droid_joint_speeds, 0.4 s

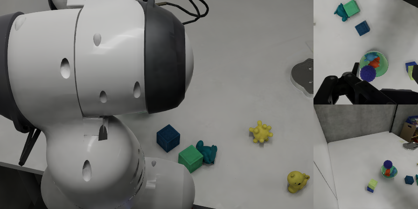R joints 8 -21 4 -148 -3 131 -7, 423 82 392, 10 -4 -99, -37 93 -8, 88. Camera -326 -140 1115, 63 14 -76, 22 -98 0

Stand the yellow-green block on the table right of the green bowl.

[0.08, 0.41, 0.10, 0.19, 0.00, 0.16, 0.04, 0.00]
